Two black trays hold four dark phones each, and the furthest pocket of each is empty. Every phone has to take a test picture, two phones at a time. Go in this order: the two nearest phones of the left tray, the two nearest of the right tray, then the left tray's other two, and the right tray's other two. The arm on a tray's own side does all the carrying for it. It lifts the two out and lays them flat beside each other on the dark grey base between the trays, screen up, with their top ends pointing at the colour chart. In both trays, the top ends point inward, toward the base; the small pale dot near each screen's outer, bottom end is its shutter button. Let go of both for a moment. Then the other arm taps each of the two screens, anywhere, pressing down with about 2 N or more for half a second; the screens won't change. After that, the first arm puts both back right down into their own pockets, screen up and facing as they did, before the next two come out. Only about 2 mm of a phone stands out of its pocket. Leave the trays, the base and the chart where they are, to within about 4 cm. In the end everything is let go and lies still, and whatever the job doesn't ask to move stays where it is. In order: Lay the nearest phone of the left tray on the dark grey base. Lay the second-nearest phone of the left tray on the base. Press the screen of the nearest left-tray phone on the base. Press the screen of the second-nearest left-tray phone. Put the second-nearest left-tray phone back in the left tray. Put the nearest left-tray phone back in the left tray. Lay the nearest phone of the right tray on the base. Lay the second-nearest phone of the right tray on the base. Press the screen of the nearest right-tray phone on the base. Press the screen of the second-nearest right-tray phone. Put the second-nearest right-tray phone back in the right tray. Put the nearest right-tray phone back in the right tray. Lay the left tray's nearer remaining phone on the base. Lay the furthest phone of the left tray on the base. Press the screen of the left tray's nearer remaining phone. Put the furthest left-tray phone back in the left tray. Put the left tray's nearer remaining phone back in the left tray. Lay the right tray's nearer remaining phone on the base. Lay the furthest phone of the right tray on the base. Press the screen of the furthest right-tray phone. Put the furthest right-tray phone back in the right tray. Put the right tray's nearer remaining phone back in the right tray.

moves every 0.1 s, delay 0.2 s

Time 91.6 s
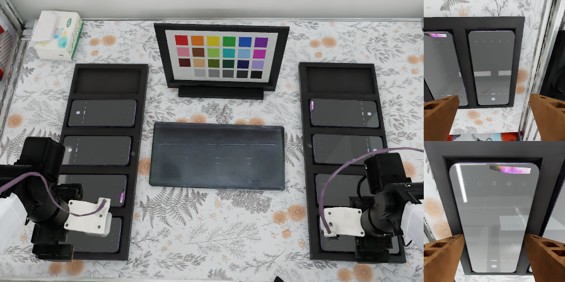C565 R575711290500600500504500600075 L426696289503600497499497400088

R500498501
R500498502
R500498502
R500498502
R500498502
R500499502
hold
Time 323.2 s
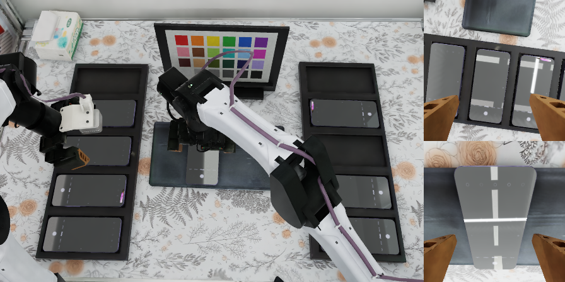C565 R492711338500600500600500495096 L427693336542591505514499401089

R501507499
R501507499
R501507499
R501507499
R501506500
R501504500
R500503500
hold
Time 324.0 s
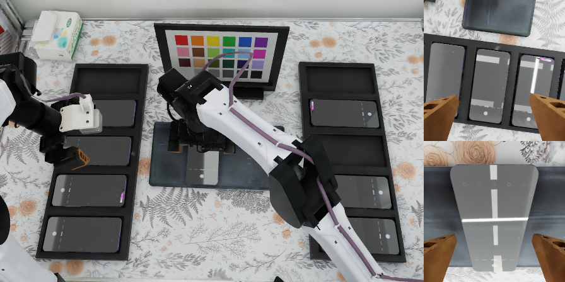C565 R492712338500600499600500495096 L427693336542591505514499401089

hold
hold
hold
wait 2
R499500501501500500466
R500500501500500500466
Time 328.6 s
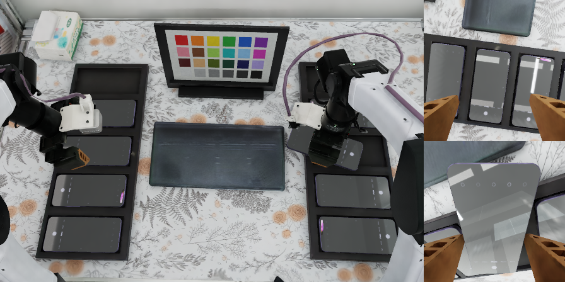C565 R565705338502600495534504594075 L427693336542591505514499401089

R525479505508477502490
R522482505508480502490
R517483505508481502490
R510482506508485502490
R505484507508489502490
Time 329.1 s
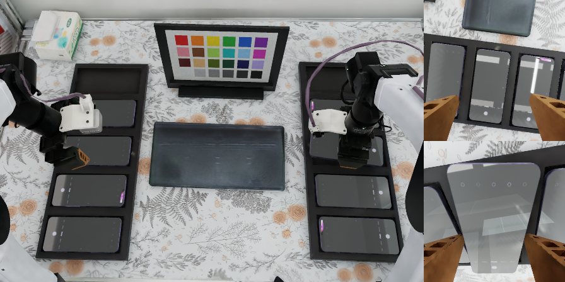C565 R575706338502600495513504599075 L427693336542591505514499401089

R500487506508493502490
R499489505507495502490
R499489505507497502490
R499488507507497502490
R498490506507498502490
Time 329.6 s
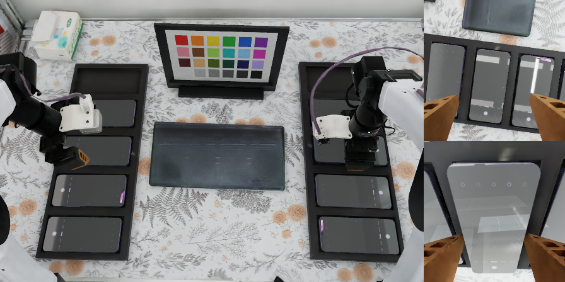C565 R576709338502600496506503600075 L427693336542591505514499401089

R498491506506498502490
R499492505506498502490
R499490505506498502490
R499490505506498502490
R499490504505498502490
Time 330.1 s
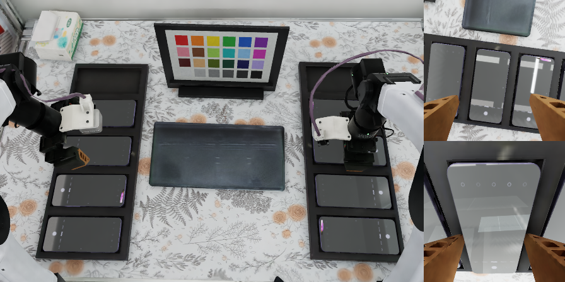C565 R576710339502600498506502600075 L427693336542591505514499401089

R498490504505498502490
R498490505505498502490
R499490505505498502490
R499490505505498502490
R499490505504498502490
R499491505504498502490
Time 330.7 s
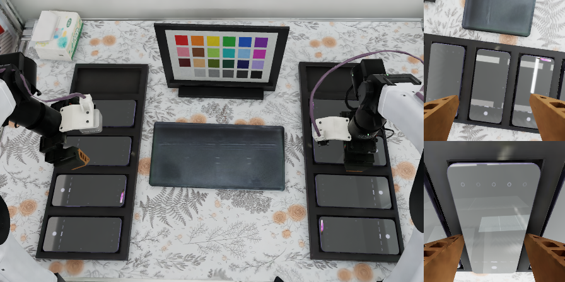C565 R576710339502600499505501600075 L427693336542591505514499401089

R499491504503499502490
R498492501
R497494499
R498497498
R498499498
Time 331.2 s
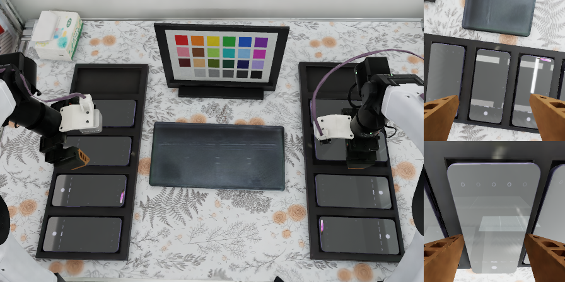C565 R577708340501600504503496600075 L427693336542591505514499401089

R499500498
R500500498
R500500498
R500500498
R500500498
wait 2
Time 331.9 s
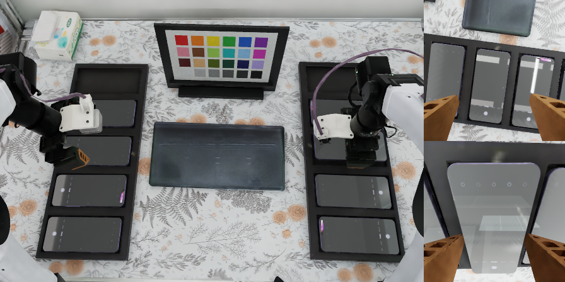C565 R576708340500600503503497600075 L427693336542591505514499401089

hold
hold
hold
hold
R500501501500501500490
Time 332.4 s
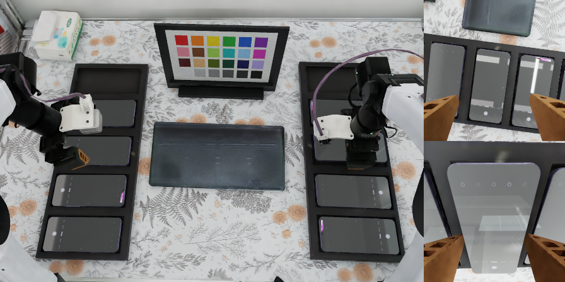C565 R576708340500600502503498600075 L427693336542591505514499401089

R500503500499502500490
R500505500
R500507499498502500490
R500509499497501500490
R500511498496501499490
R500513498496500499490
R501516496495500499490
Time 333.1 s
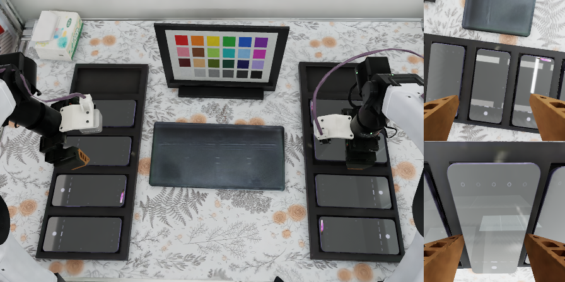C565 R576708340500600503504497600075 L427693336542591505514499401089

R501518495494500499490
R501520495494500499490
R500520494494500499490
R501519495494500499490
R501519494494500499490
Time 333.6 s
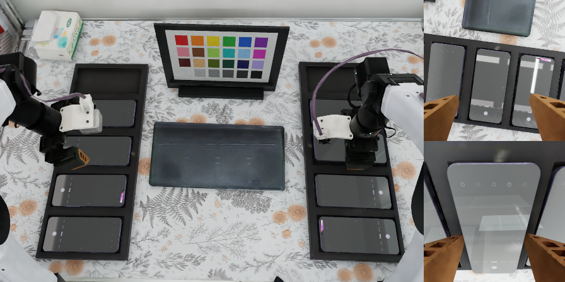C565 R576709340500600501505499600075 L427693336542591505514499401089

R500520494494500499490
R501520494494500499490
R501520494493500499490
R501521493493500499490
R501521493493500499490
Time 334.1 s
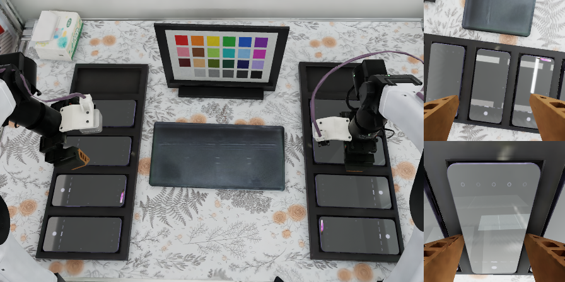C565 R576711339500600498505502600075 L427693336542591505514499401089

R501523492493500499490
R501525492493500499490
R500500500500500500490
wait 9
R500501500500500500514
R500501500500500500513
R500501500500500500511
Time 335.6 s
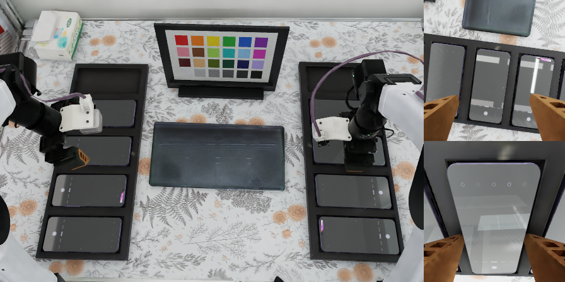C565 R576711339500600497505503600077 L427693336542591505514499401089

R500502505
R500502505
R500502505
R500493508505500500500
R500485510508500500500
R500477511510500500500
R500471512512500500500
R500462502503500500500
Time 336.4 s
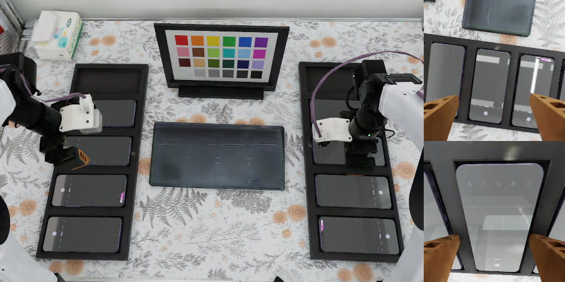C565 R576709339500600499505501600087 L427693336542591505514499401089

R500457494494500500500
R500468490491500500500
R501485481489500499500
R501504474487500499500
R501508476488500499500
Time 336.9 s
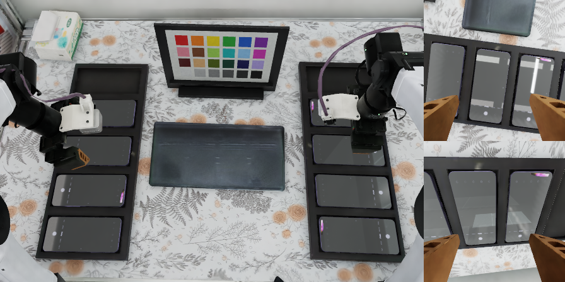C565 R576694345500600508505492600087 L427693336542591505514499401089

R501507481490500499500
R501507484491500499500
R501507487493500500500
R501506491495500500500
R500506495496500500500
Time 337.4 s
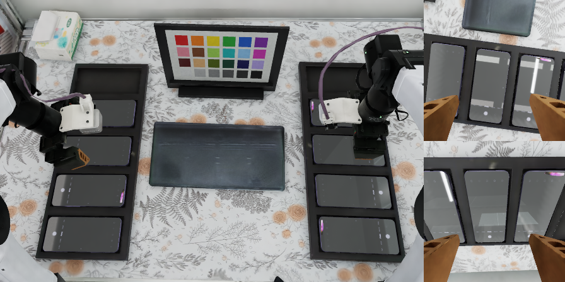C565 R576694341500600501505499600087 L427693336542591505514499401089

R500506497
R500505498
hold
hold
hold
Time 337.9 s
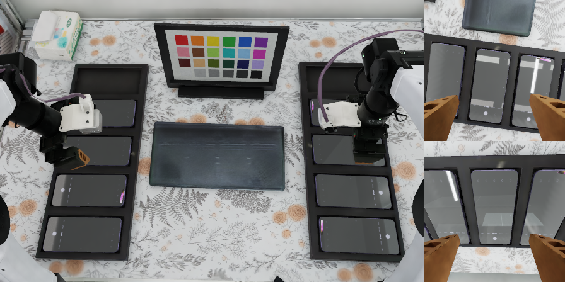C565 R576696339500600497505503600087 L427693336542591505514499401089

hold
hold
hold
hold
hold
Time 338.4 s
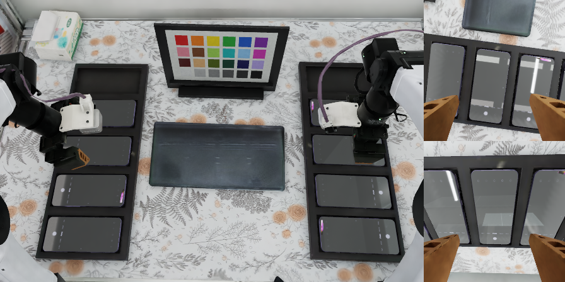C565 R576696339500600497505503600087 L427693336542591505514499401089

hold
hold
hold
hold
hold
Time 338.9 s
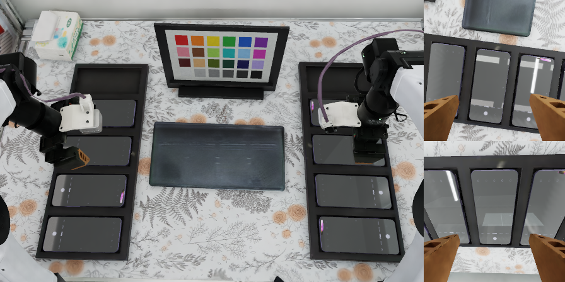C565 R576696339500600497505503600087 L427693336542591505514499401089

done
